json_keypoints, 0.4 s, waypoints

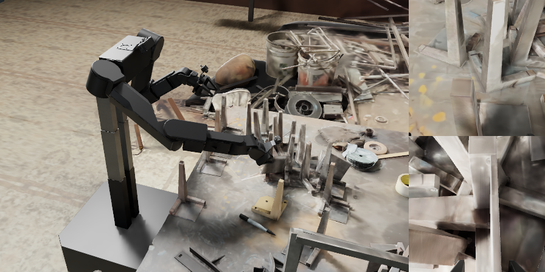R 681 -46 110, 45 55 -71, 55 -79 -26, 25. L 308 267 209, 91 2 -41, 2 -100 0, 63. Camera 923 -1520 1234, -29 77 -56, 94 35 0
{"right": {"points": [627.5, -111.3, 194.6, 669.0, -27.9, 115.7, 693.9, -63.7, 103.9]}, "left": {"points": [198.3, 264.0, 257.9, 308.8, 225.1, 208.7, 306.8, 308.2, 208.8]}}

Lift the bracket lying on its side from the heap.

{"right": {"points": [627.2, -112.9, 191.7, 675.8, -40.6, 108.7, 686.8, -56.5, 103.6]}, "left": {"points": [198.3, 264.0, 257.9, 308.7, 224.4, 208.6, 306.8, 308.7, 208.7]}}
